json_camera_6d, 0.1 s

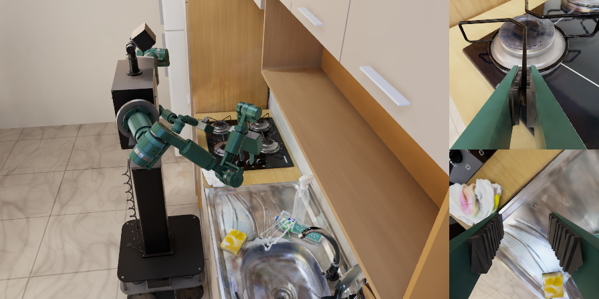R 103 46 1824, 12 73 67, 84 29 -46, 44. L -88 -124 2360, 46 15 88, 79 38 -48, 6. Camera 1273, 0 -83 -56
{"right": {"position": [0.103, 0.046, 1.824], "rotation": [0.530, -0.618, 0.580, 0.840, 0.289, -0.459], "gripper": 0.044}, "left": {"position": [-0.088, -0.124, 2.360], "rotation": [0.409, -0.911, -0.055, 0.790, 0.383, -0.479], "gripper": 0.006}}

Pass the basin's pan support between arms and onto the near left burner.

{"right": {"position": [0.103, 0.046, 1.824], "rotation": [0.529, -0.619, 0.581, 0.841, 0.288, -0.458], "gripper": 0.044}, "left": {"position": [-0.088, -0.123, 2.360], "rotation": [0.407, -0.912, -0.055, 0.790, 0.382, -0.479], "gripper": 0.021}}
